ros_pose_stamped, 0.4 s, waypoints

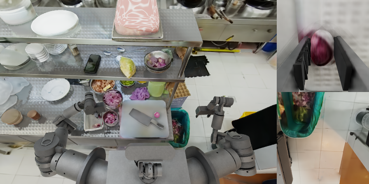R 415 -545 -23, 1 -5 -100, 1 -100 5, 96. L 407 378 16, -11 -2 -99, -19 98 0, 23. Camera -102 37 1184, 55 -1 -84, -1 -100 0
right_pose: {position: {x: 0.4153, y: -0.5455, z: -0.0227}, orientation: {x: 1.000, y: 0.003, z: 0.006, w: 0.023}}
right_gripper: {position: 0.0959}
left_pose: {position: {x: 0.4073, y: 0.3781, z: 0.0158}, orientation: {x: 0.094, y: -0.994, z: 0.004, w: 0.054}}
left_gripper: {position: 0.0232}

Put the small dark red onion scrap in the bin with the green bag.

left_pose: {position: {x: 0.4158, y: 0.3748, z: 0.1479}, orientation: {x: -0.017, y: -0.999, z: 0.023, w: -0.021}}
left_gripper: {position: 0.0200}
